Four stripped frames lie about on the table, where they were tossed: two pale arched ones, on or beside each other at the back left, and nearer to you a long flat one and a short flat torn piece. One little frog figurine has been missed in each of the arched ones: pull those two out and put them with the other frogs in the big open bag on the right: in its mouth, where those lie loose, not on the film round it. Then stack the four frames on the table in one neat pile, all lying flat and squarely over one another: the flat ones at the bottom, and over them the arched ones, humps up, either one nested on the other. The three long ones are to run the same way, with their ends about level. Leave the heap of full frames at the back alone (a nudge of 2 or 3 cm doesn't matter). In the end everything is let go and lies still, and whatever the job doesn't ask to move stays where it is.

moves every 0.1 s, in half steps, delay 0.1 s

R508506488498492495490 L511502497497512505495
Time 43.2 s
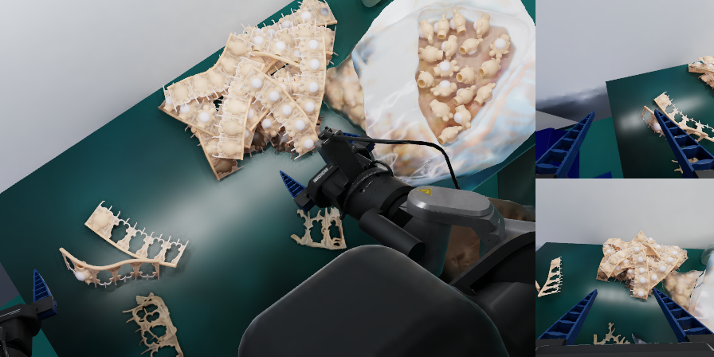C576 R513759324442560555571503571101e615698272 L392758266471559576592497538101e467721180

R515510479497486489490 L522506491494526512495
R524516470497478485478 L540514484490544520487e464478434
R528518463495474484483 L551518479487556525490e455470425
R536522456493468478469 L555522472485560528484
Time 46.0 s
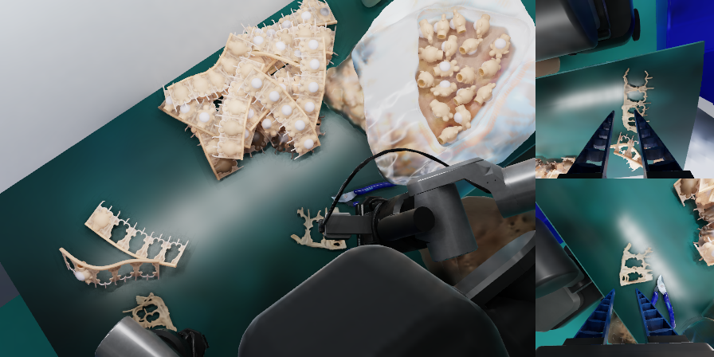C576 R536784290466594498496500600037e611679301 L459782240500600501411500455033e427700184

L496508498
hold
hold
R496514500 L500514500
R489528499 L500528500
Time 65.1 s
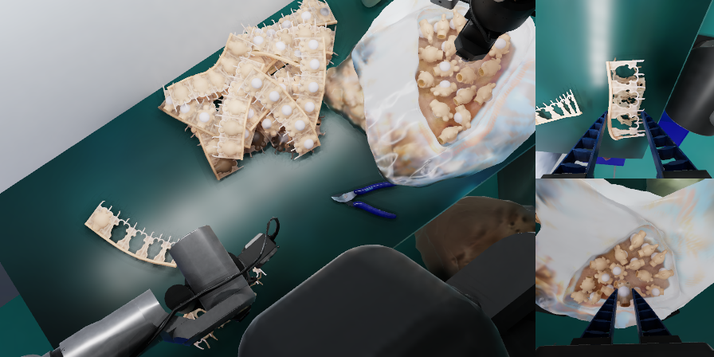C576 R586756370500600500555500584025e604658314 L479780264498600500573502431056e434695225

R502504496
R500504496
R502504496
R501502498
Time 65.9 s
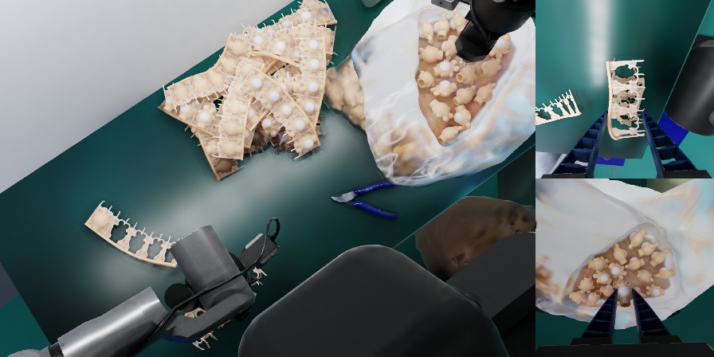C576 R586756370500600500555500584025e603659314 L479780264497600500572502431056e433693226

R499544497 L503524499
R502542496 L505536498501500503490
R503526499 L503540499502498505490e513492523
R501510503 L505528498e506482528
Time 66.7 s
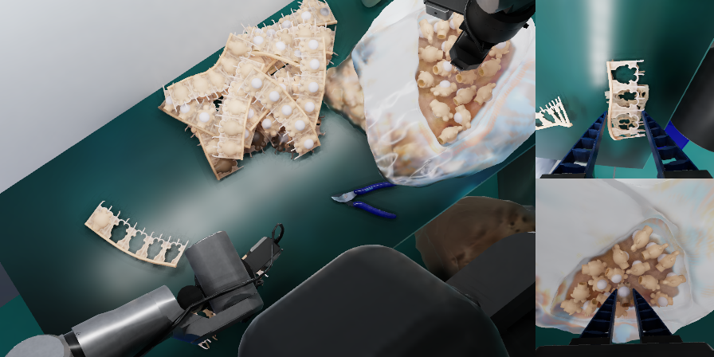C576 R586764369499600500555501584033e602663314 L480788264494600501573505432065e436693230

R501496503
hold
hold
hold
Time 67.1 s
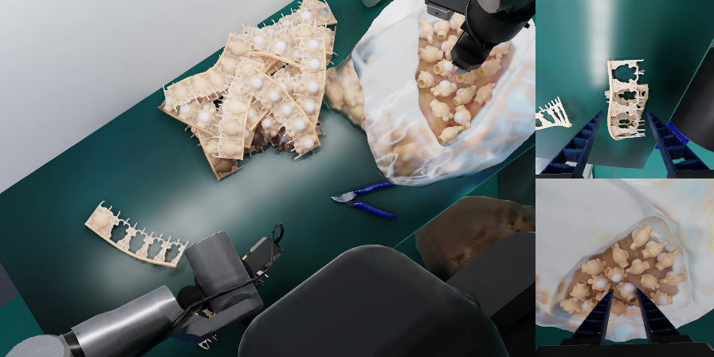C576 R587764369499600500555500584042e602663314 L480788264494600501573505432074e436693230

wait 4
L500480500
L503462499
L492434507504490497500
L477418513505480496500e458432508
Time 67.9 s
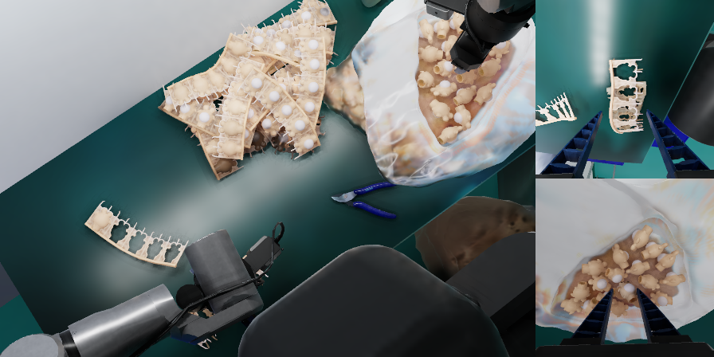C576 R586764369499600500555501584042e602663314 L480783264494600501574505433074e434690230

L446442531508460493500e449434490
L423474541512444490500
L410496539510436489500
L413500538511436488500
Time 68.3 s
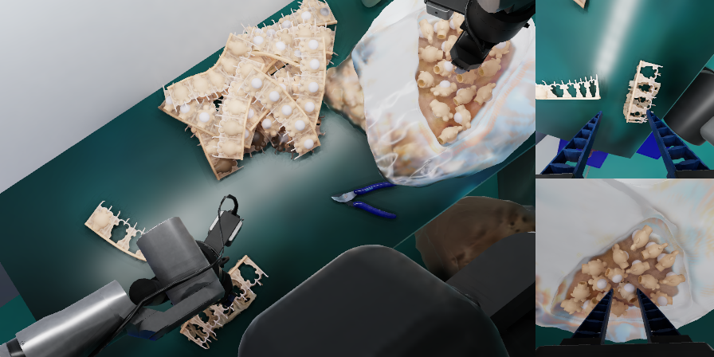C576 R586764369499600500555501584042e602663314 L468773270499600506591503460074e425681226

L413502538513434489506
L412502536511434488506
L414502537511436488505
L413502538511436488500
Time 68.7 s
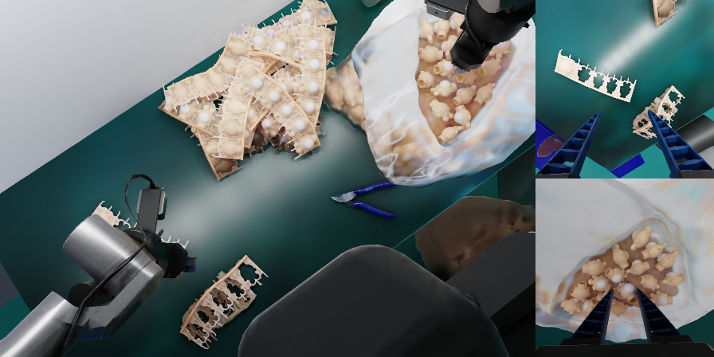C576 R586764369499600500555501584042e602663314 L451773279503599516600496505080e419680216

L414502537511436488500
L414502537511434488500
L413504538511434488500e507528479
L413504538511436488500e511534483
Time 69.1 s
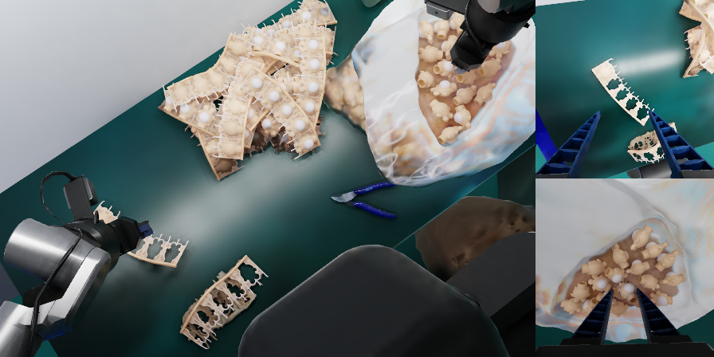C576 R586764369499600500555501584042e602663314 L433773287502597525586485549081e418682211

L424524538510442489500
L432540541509448491500
L463544528505472496500
L488538514501492498500e530536516
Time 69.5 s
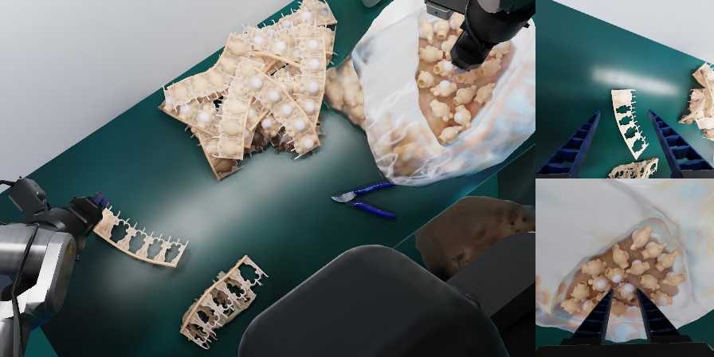C576 R586764369499600500555501584042e602663314 L418777296497595532560476576081e421688212

L504524506e521528507
L503512499
hold
hold
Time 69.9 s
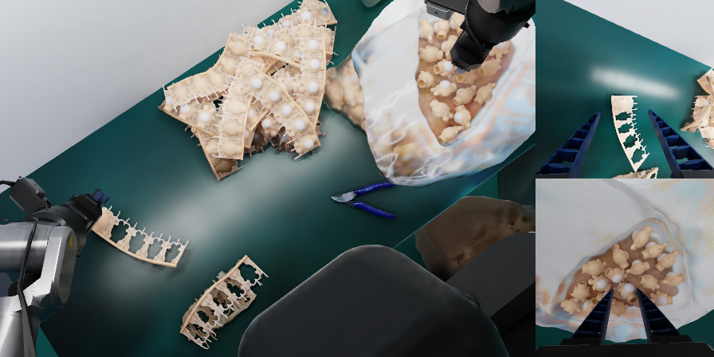C576 R586764369499600500555501584042e602663314 L418781297497595532558475577081e425692214

hold
L501514503
L502526505
L503544511
L504556513
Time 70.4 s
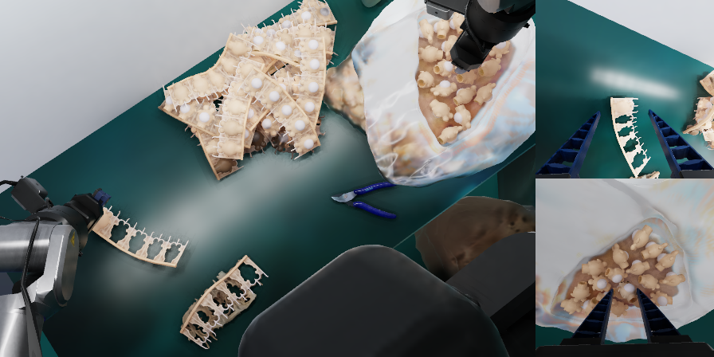C576 R586764369499600500555501584042e602663314 L418785298497595532559475577081e427693216

L506548514e540526532
L503536513e534520526
L501524507
L501514503
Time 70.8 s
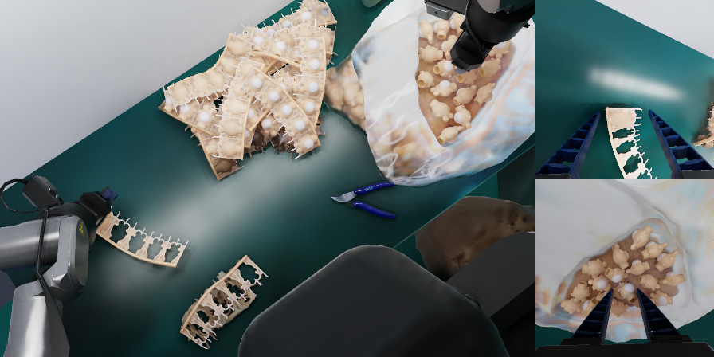C576 R586764369499600500555501584042e602663314 L418794300497595532559476577081e433697222

L500502504502498501460
L501500503502500501460
L500500500500502500460
L499502497498500499460
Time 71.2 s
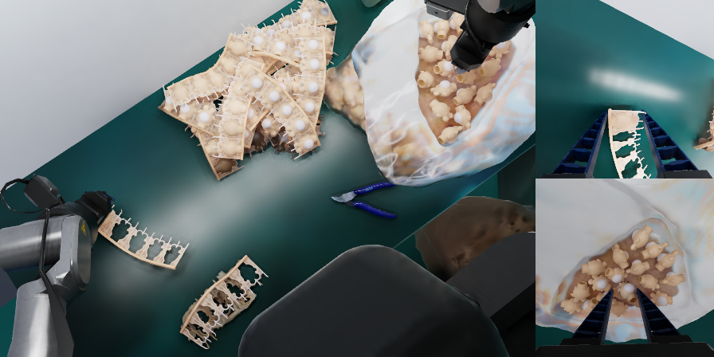C576 R586764369499600500555501584042e602663314 L418794301497594533558475577057e435698223

L499502497500498500460
L501500498500500500460
hold
hold
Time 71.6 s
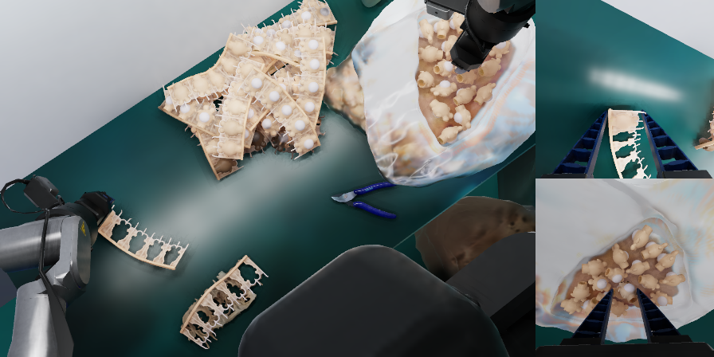C576 R586764369499600500555501584042e602663314 L418794301497594533558475577057e434698223

hold
hold
R496474495 L500484500
R488448492 L500466500
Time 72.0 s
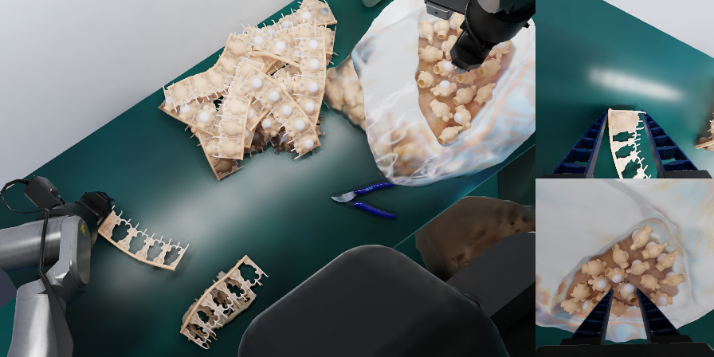C576 R586763369499600500555501584042e602662314 L419794301497595532558475577057e434697222

R456426475492502507500 L505434503508506502490
R428418456486504515500 L515414501514512503490
R401432447478504525500 L538410501531526505490
R392452440471506530500 L557414502545538505490e478518385
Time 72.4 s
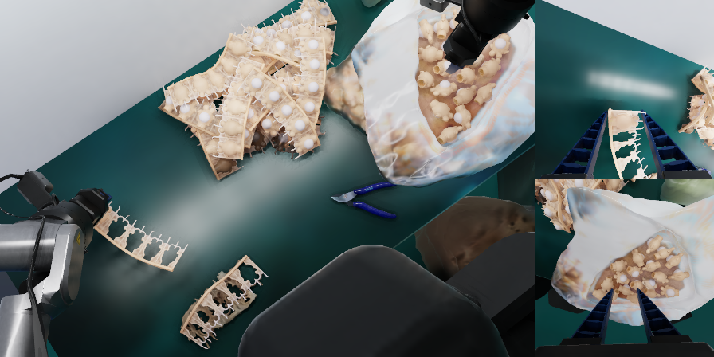C576 R576749362492599492556512582042e604655313 L421780302498592540563470571056e427695212

R383464435467506533500 L567424496549542505490e493522386
R383466435468508531500 L564426499552538504490
R384466436468508531500 L564426497549540505490
R385464434467508533500 L565426495549540505490
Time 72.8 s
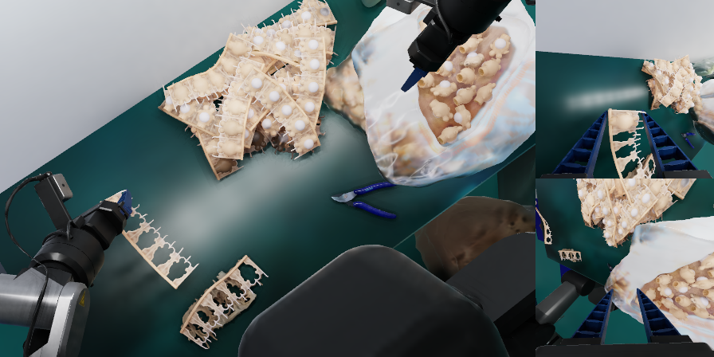C576 R553741348469591471555542572042e602658315 L434764303511572569582454535056e423696192

R384460436466508536500e485546503 L564426497549540505490
R385460434464508535500e481554502 L557446493538532504490
R432478461477506522500 L538458497528522503490
R434476462477506522500 L536458500526522502490e532538478
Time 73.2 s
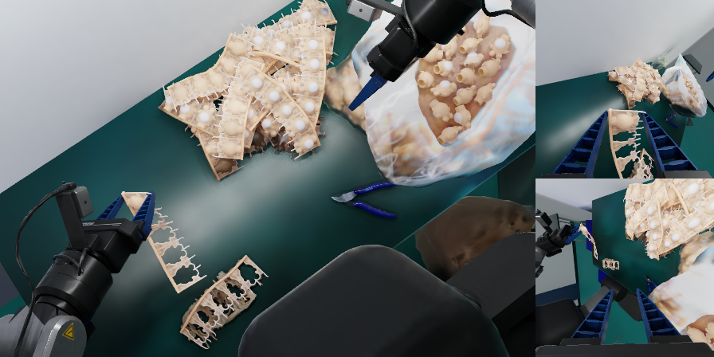C576 R531733336448572454545569557042e599665316 L446750302529549582588453497056e421693184

R453482474483504516500 L529460501524518501490e543552477
R433476459475504523500 L539446502535524498490
R408458448465510534500 L553430502546534503490
R387450435457510541500 L562418502553538502490
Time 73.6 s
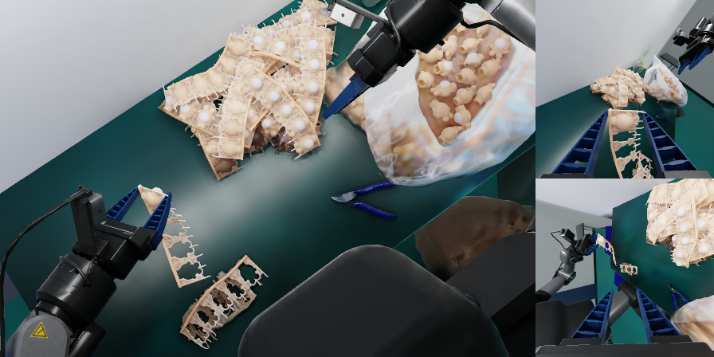C576 R518727329435554446535584542042e596671315 L456741302545532584586460469056e429702182

R392452435457510541500 L557418502551538501490
R392454438457510541500e465586473 L557422502550538503490
R403470439467506528500e467576472 L558420505550538503490
R408482439479504519500 L558422505547538504490
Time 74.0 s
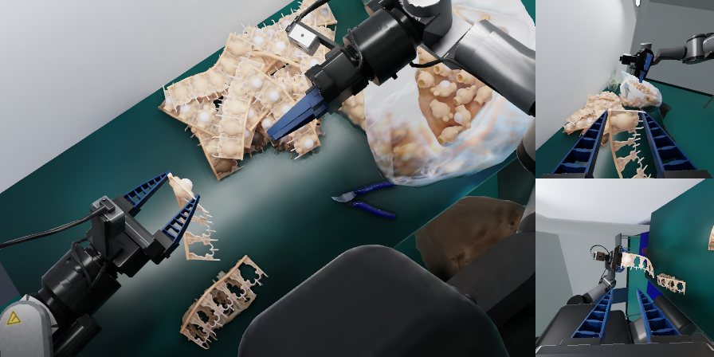C576 R497718316421517441512598513042e591685312 L469725302568504573572480434056e437710189

R436492454491502509500 L540442505537528503490
R459500466 L525460504524518501490
R482504482 L510482503511508501490
R492502489 L503490504
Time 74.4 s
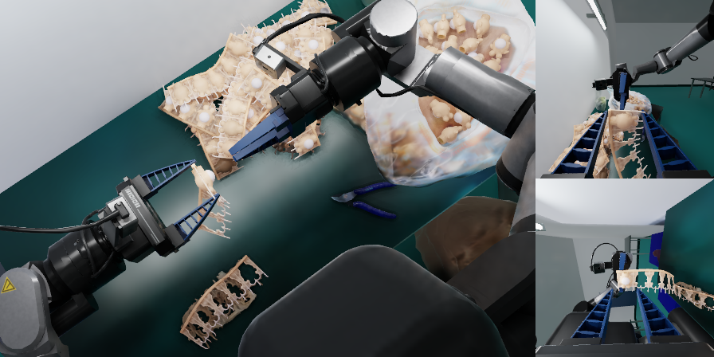C576 R485716309419509441506600507042e587691309 L477715302580490559559498419056e439711199

L499496502
hold
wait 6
R490500493
R480500485
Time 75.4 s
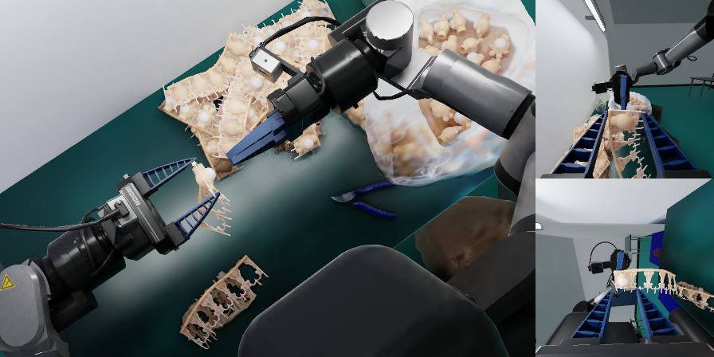C576 R484717308420509441506600507042e586692309 L477714302581490558558499419056e439710200

R467500472501500503500
R458500467
R467500472
R479500480
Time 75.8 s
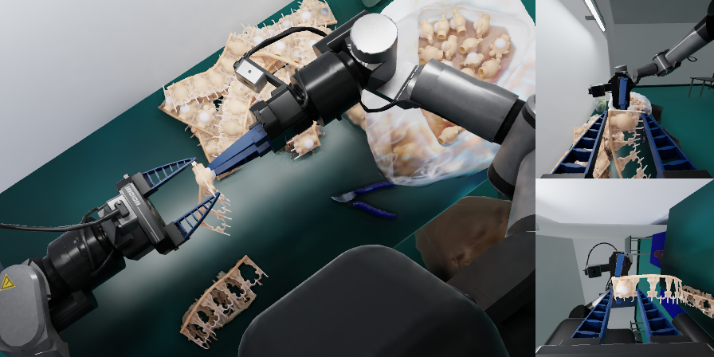C576 R478717303419509442505600507042e585694309 L477714302581490558558499419056e439710200

R488500489
R493500492
R497498496499502502460
R499498497499500502460
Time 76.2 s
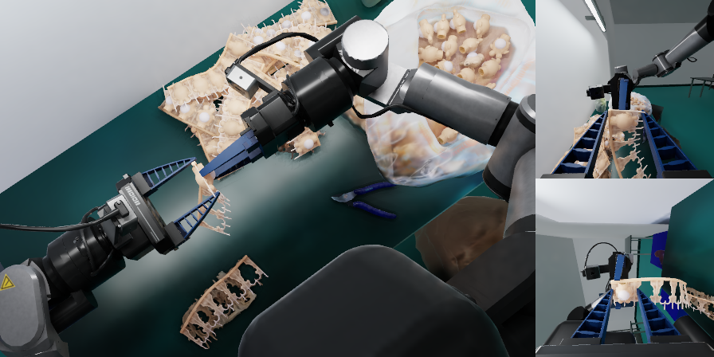C576 R475717302419508442505600507038e584695308 L477714302581490558559499419056e439710200

R500498496500500500468
R499502497500500500476
R501500498500500500476
R501500498500498500476
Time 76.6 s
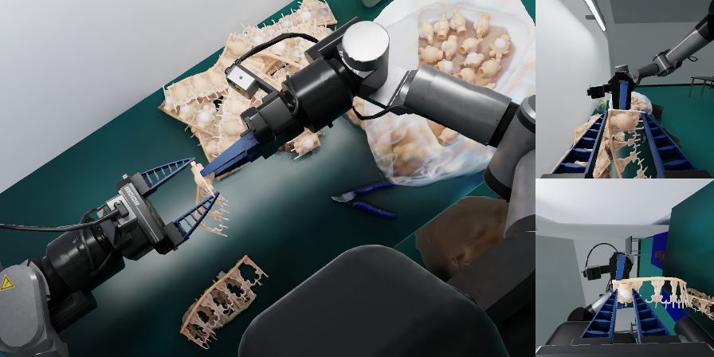C576 R475717302419508442505600507025e584695308 L477715302580490559559500419056e439710200

R510500503
R519500512
R531498523
R538498531 L495500502
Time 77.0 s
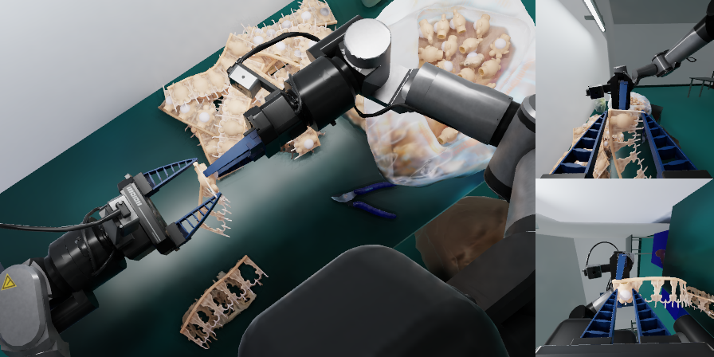C576 R477717302420508441505600506025e584694308 L478714302581490558558499419056e439710200

R524496524 L496502500
R508498511 L497504501
R503498504
R503498504
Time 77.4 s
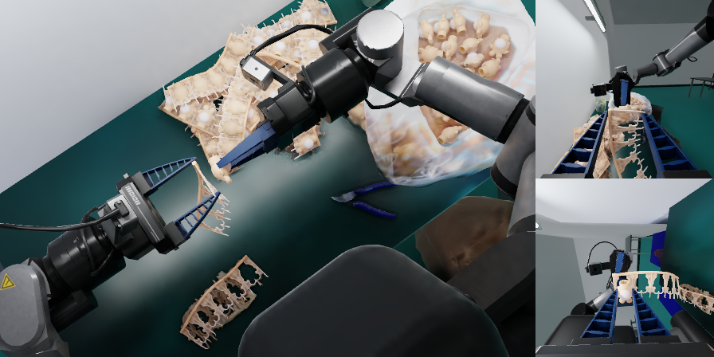C576 R481717305419508441505600507025e586693309 L477714302581490558558499419056e439710200

R502496505
R502496505
R501498503
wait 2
R516498513
R533496524
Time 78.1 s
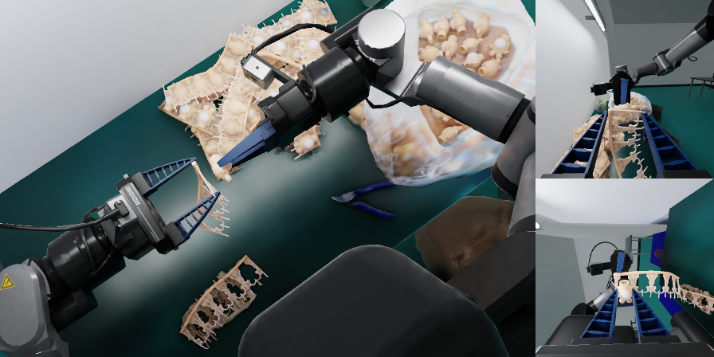C576 R482716306419508441505600507025e587692309 L477714302581490558558499419056e439710200

R564512546508502488490 L513510497509498509490
R586524556516502477490 L527522496518496518490
R599534565525502465490 L548538491528492528490
R603540562526502462490 L563550487537492537490
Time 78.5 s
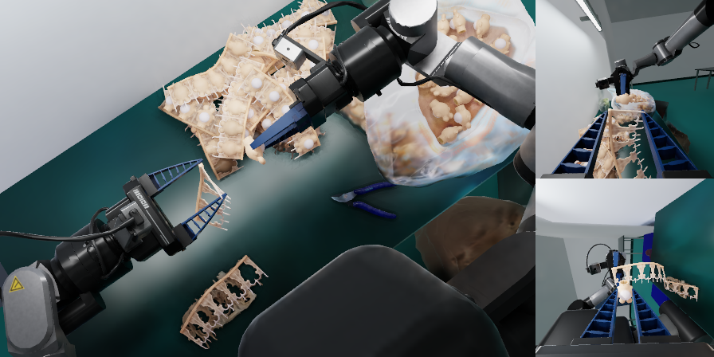C576 R495719315421521443516598514025e593686310 L480718302580492559560514421056e441712198

R604542560529500461490e540444505 L571554485538492540490
R605544558528500458490e533450501 L567552487538492540490
R603538562527502460490 L568552486539492538490
R604538560529500461490 L567552487539492538490
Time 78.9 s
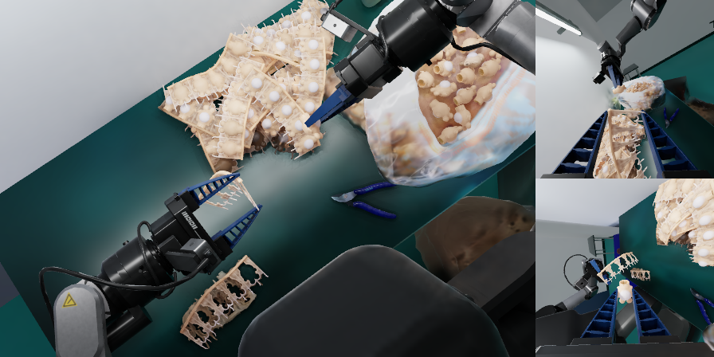C576 R516728327431553451542585533025e600674312 L493728300578498563554553435056e451718192

R605542558528500458490 L570554486538492540490
R605542558528500458490 L569552488540490541490
R605540558531500457490 L570552486541490539490
R605540558531500457490 L568552486539492538490
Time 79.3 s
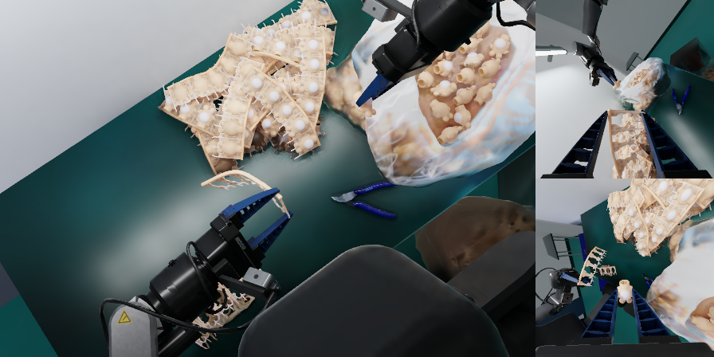C576 R538737340451580466564560549024e605664312 L507739298573502568535585460056e464722186

R606542557529500456490 L565554486535492536490e550504481
R606542557529502456490 L565552488535490536490e546502485
R601540557531500457490 L550538490525494526490
R602540555529500456490e506498496 L535524493515496514490
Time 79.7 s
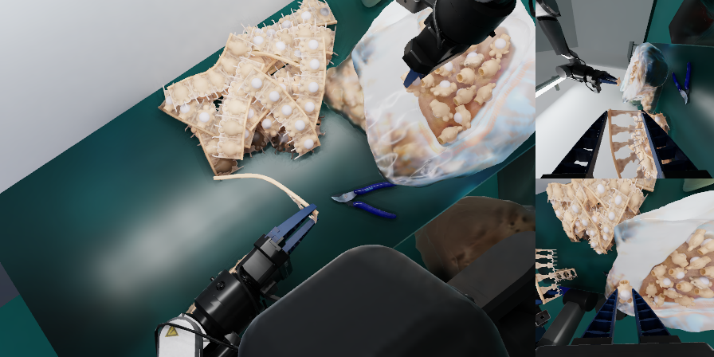C576 R560745352479597486578525558024e607657311 L519749296568502573510599487056e475723183

R586544547521500468490e501518498 L514512498508498506490
R568548539512500481490 L505506498e479500498
R545540526505500491490 Le465498498
R527530514 L502502496
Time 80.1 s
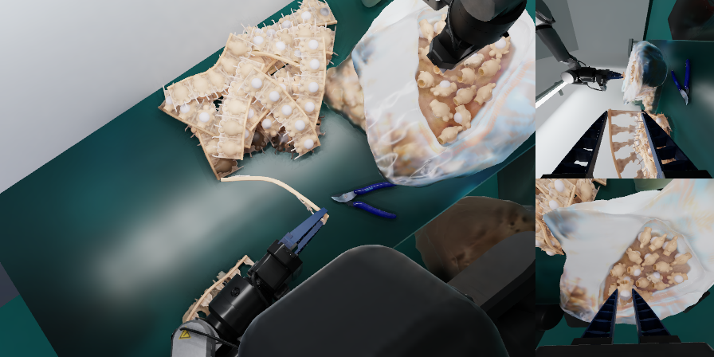C576 R577753362499600500580501560024e607659311 L522752296567501574506600492056e477723183

R508516506
R501508503
R497504501
hold
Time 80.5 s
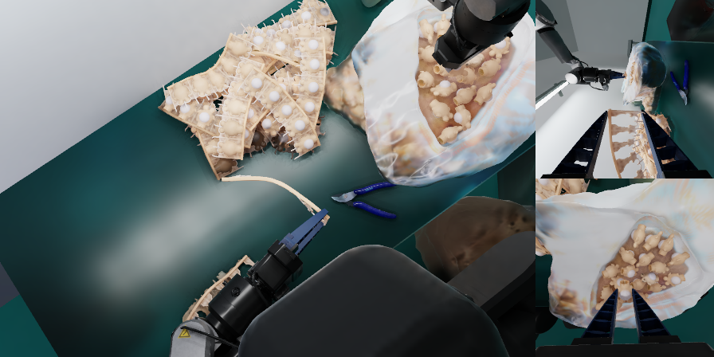C576 R579756364500600500580500560024e606661311 L522752296568502574506600492056e474723183

hold
hold
hold
hold
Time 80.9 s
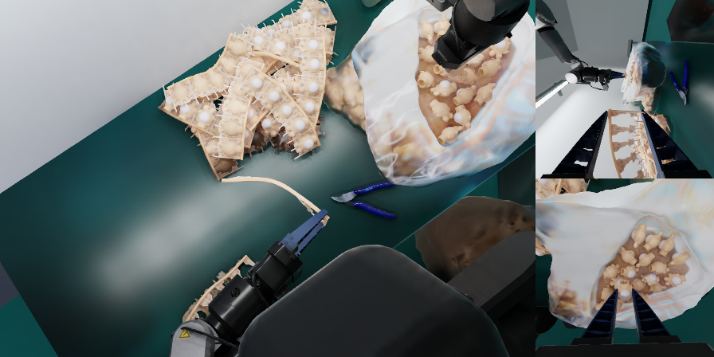C576 R579756364500600500580500560024e606662311 L522752296567502574506599492056e474723182

hold
R500510500
R498522499
R498534499
R497538501
R498526499
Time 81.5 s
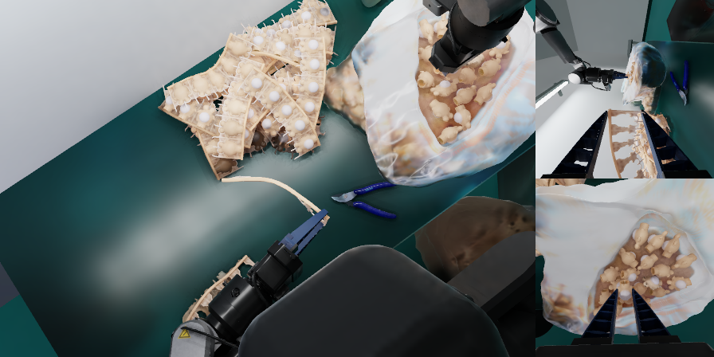C576 R579761364500600500580500560024e605664311 L522752296567502574506599492056e474723182

R498514499
R500504500500500500519
R500502500500500500519
R500500500500500500516
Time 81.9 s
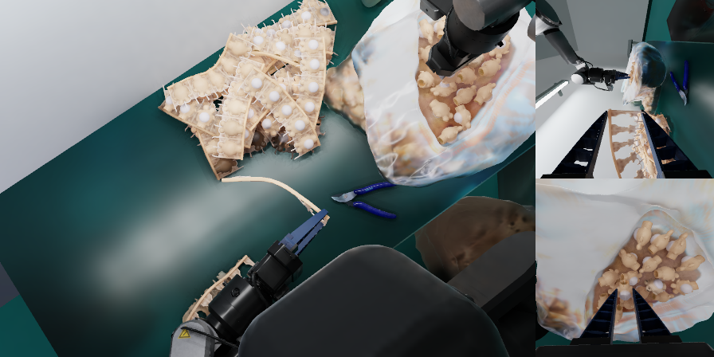C576 R579764364500600500580500560033e604667312 L522752296567502574506599492056e474723182

hold
hold
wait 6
R494474495
R487446491
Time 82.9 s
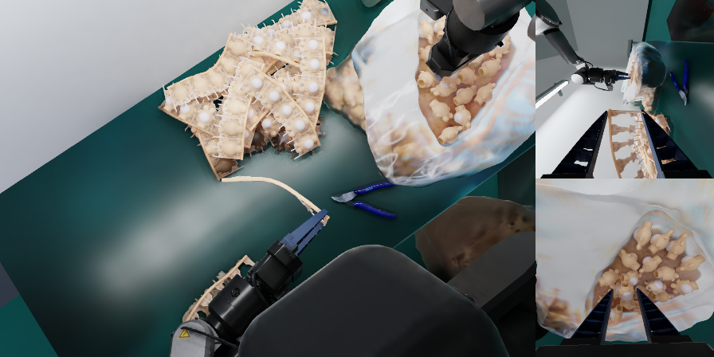C576 R578763363500600500580500560042e605666312 L522752296567502574506599492056e474723182

R454430476494498508500
R420432459485498517500
R391458450476500526500
R377482450473500531500
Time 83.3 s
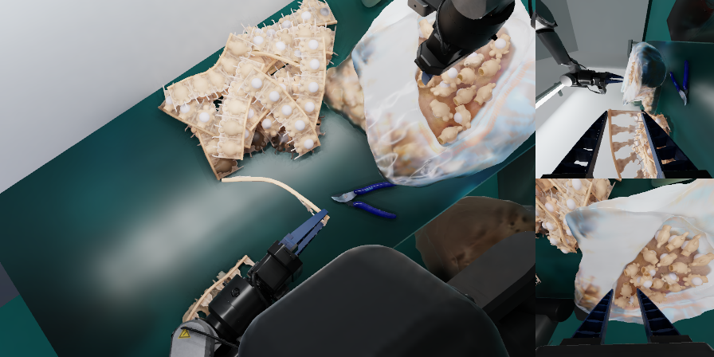C576 R567752356492599491579512560042e605662312 L522752296567502574506599492056e474723182

R368498446470500532500
R371498445470500532500
R369498444470500532500
R372500443470500532500
